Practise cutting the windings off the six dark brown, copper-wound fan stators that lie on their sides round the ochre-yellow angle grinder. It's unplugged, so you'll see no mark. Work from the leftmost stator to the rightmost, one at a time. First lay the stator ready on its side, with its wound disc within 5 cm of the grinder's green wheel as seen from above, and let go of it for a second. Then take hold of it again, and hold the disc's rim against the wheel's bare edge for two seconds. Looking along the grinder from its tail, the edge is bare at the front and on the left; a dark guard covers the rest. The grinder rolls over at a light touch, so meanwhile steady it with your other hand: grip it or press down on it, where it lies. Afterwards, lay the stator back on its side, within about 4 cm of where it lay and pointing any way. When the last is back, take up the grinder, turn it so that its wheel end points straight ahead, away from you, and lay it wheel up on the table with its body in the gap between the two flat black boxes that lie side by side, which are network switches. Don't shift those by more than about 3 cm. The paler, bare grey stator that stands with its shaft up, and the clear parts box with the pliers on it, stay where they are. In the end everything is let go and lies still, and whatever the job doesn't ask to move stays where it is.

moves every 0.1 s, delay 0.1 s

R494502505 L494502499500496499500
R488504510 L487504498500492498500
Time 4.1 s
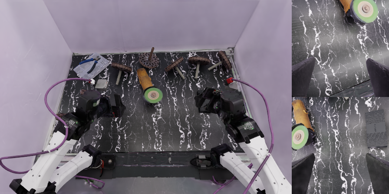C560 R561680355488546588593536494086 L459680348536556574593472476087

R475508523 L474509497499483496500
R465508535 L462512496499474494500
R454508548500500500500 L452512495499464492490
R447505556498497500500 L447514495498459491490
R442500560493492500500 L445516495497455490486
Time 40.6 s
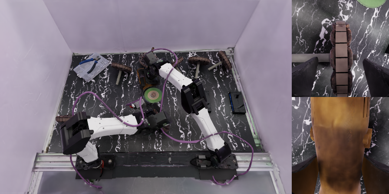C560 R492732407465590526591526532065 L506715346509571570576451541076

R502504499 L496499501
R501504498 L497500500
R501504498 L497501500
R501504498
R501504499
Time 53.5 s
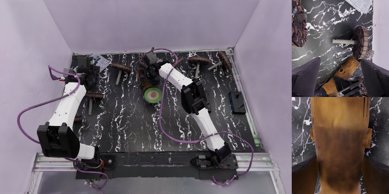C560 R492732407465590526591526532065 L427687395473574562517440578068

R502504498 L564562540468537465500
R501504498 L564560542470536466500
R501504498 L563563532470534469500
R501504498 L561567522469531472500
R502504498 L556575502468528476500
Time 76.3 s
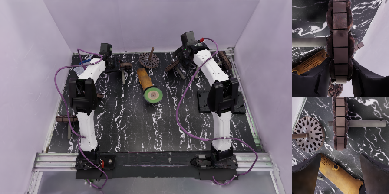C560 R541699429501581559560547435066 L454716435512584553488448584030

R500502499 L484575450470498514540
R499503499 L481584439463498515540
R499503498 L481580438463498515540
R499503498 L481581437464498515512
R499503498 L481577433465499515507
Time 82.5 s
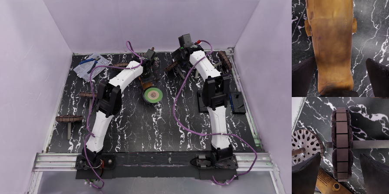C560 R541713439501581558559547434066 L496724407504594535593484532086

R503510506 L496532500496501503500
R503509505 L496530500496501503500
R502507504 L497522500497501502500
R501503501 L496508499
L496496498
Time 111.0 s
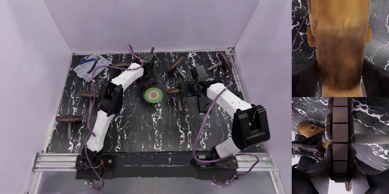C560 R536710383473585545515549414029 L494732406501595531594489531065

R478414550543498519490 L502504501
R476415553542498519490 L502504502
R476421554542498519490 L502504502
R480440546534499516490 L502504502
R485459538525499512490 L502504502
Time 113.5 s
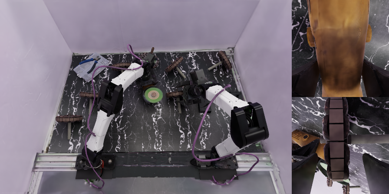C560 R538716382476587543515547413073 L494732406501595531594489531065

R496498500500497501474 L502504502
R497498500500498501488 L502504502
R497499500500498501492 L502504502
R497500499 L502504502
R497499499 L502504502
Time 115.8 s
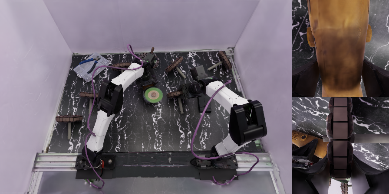C560 R539714382477590538518542411029 L494732406501595531594489531065

R488446536522500508490 L502503502
R488446537523500509490 L502504502
R488446537523500509490 L502504502
R482448535522500509490 L502504502
R477451533522500509490 L502504502
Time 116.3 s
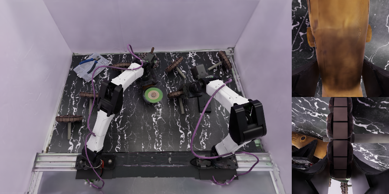C560 R540713382478591536518540410029 L494732406501595531594489531065

R472457528520500508490 L502503502
R470464523518500508490 L502504502
R466467520517500508490 L502504502
R464466520516500510490 L502504502
R466467519515500511490 L502504502
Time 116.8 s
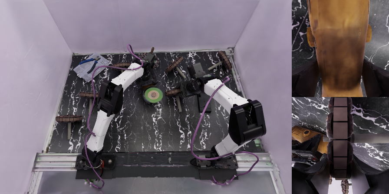C560 R535711383477589538519543412029 L494732406501595531594489531065

R467469519514499512490 L502504502
R473469521514499511490 L502504501
R473468522515499511490 L502504502
R477471523515499510490 L502504501
R480473524515500508490 L502503502
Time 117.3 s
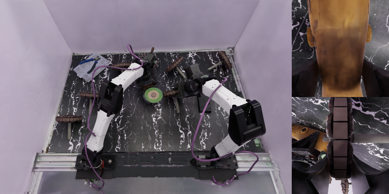C560 R533711382477590538519542411029 L494732406501595531594489531065

R480473524515500508490 L502504501
R480473524515500508490 L502504501
R480473524515500509490 L502503502
R480473524515500509490 L502504502
R480473524515500509490 L502504502
R480473524515500509490 L502503502
R481473524515500509490 L502503502
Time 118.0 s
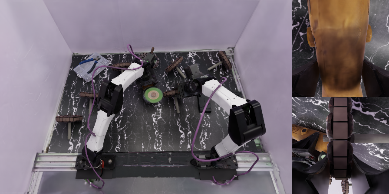C560 R533711382478590538518542411029 L494732406501595531594489531065

R481473524514499509490 L502503501
R482473524514498509490 L502503501
R482473524514498509490 L502504502
R482473523514498509490 L502504502
R482473523514498509490 L502504502
R482473523514498509490 L502503501
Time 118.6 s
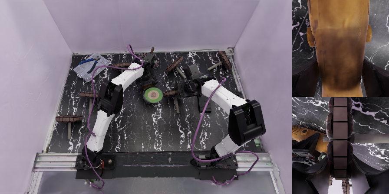C560 R533711382479590538518542411029 L494732406501595531594489531065

R482473523514498509490 L502504501
R482473523514498509490 L502503502
R482473523514498509490 L502504502
R482473523514498509490 L502504502
R482473523514498509490 L502503502
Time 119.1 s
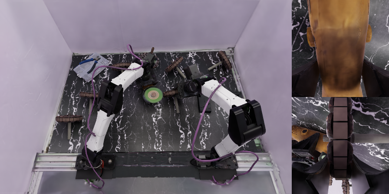C560 R533711382479590538518542411029 L494732406501595531594489531065

R482473523514498509490 L502503501
R482473523514498509490 L502503502
R482473523514498509490 L502503502
R482473523514498509490 L502504502
R482473523514498509490 L502503502
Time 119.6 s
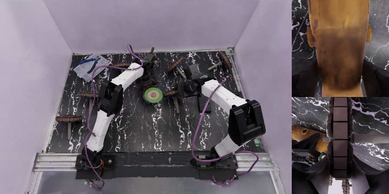C560 R533711382479590538518542411029 L494732406501595531594489531065

R482473523514498509490 L502504501
R482473523514498509490 L502504502
R482473523514498509490 L502503502
R482473523514498509490 L502504502
R482473523514498509490 L502503502
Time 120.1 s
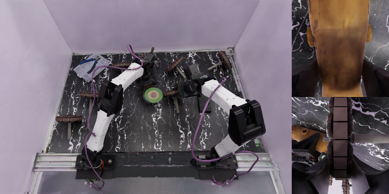C560 R533711382479590538518542411029 L494732406501595531594489531065

R482473523514498509490 L502503501
R482474523514498509490 L502503501
R482473523514498509490 L502504501
R482473523514498509490 L502504502
R508484517509500501490 L502504502
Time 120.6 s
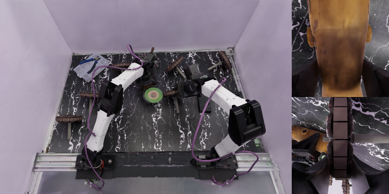C560 R533711382479590538518542411029 L494732406501595531594489531065

R534495510504502492490 L502503502
R548489511501500493490 L502504502
R561485512499498495490 L502503502
R572484525499500495490 L502503502
R573488536499502496490 L502504501
R568492546499506496490 L502504501
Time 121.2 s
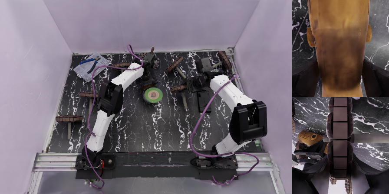C560 R547704388480590539515542411029 L494732406501595531594489531065

R560498551498509498490 L502504501
R558501551498513498490 L502504502
R558499549498517499490 L502504502
R560496552499520498490 L502503502
R562492558501524497490 L502503501
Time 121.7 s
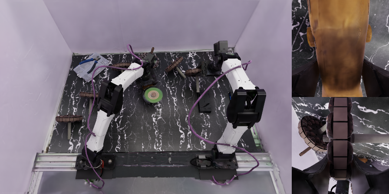C560 R567699411488589545501545411029 L494732406501595531594489531065

R555493565504525495490 L502504502
R548496569506525494490 L502504502
R532503564507520494490 L502504502
R520508558507515494490 L502503502
R514518542507510494490 L502503501
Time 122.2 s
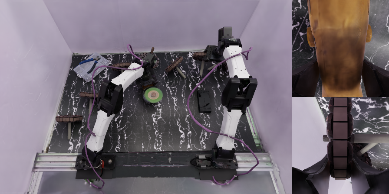C560 R579697438499585552481551416029 L494732406501595531594489531065

R510523531508506494490 L502504502
R512521516508504495490 L502504502
R517517510508505494490 L502504502
R522512509509505494490 L502503501
R524502507509505494490 L502504501
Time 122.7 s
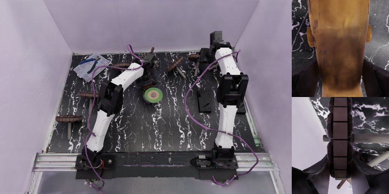C560 R575711444500587550480549415029 L494732406501595531594489531065

R525497510511505494490 L502503502
R525498511512506493490 L502504502
R526521495501505493490 L502503502
R527545478491505492490 L502504501
R528565458477504491490 L502503501
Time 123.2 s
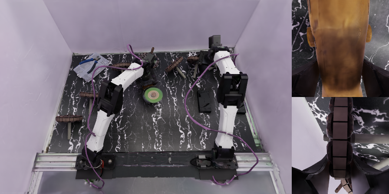C560 R574715445499585553480552417029 L494732406501595531594489531065

R529585438464504490490 L502504502
R529594427456503489540 L502504502
R530602415449502488540 L502503502
R530599414449502489540 L502504501
R530604411449502489512 L502504502
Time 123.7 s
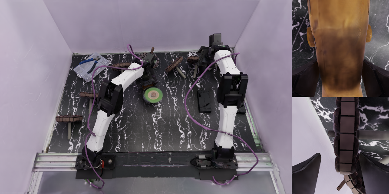C560 R574712446499584554480552417067 L494732406501595531594489531065

R530602407449502489507 L502504502
R530591407452502489500 L502504502
R532575405454498485500 L502503502
R534559403456493481500 L502504502
R538547404459483472500 L502503502
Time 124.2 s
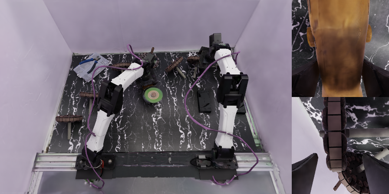C560 R574713441499588547480546413076 L494732406501595531594489531065

R542540408461474465500 L502504502
R546543415462468459500 L502503502
R549550421461465455500 L502503502
R549556428460464454494 L502504501
R550556432460464453494 L502504501
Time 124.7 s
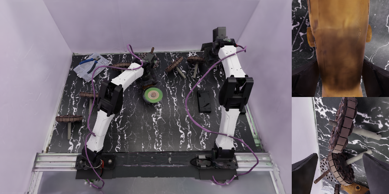C560 R579700436511585552517550415075 L494732406501595531594489531065

R552555436462464452493 L502504501
R553553440463464452500 L502504502
R554552446465464453500 L502504502
R554558449465465453500 L502503502
R554568452464466453500 L502503502
